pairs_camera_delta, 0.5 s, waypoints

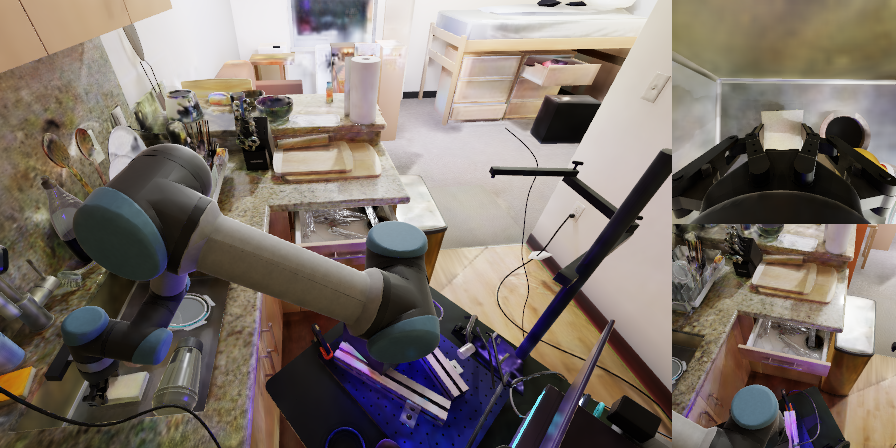R -584 417 798, -27 75 60, -10 -64 76, 55. Camera 882, 0 -77 -64

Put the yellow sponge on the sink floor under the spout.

position x=+0 y=+18 z=+16 rotation rx=+0.1 ry=-0.1 rz=+0.1 grip=-34
